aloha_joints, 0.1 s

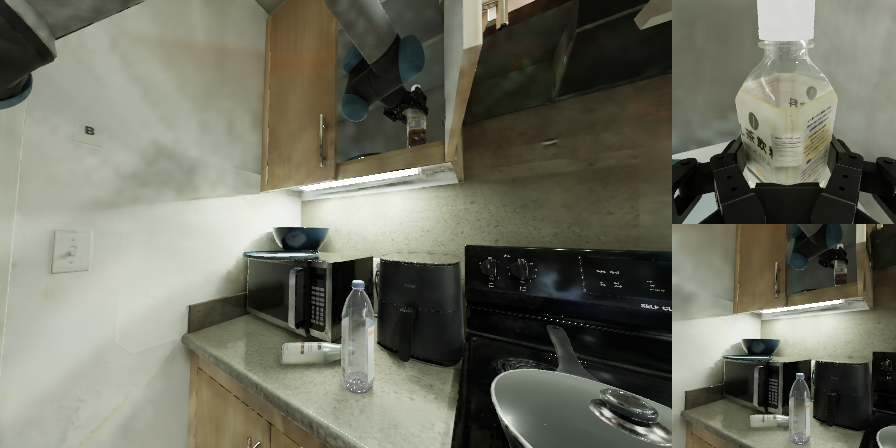R joints -206 -54 78 -189 -94 1, 834 -278 788, 84 -48 -25, -50 -87 -1, 63. Camera 72 -346 370, 90 44 6, 44 -90 1
[-3.599, -0.950, 1.363, -3.300, -1.633, 0.020, 0.74]

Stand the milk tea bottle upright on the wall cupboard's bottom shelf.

[-3.602, -0.906, 1.331, -3.305, -1.631, 0.017, 0.27]
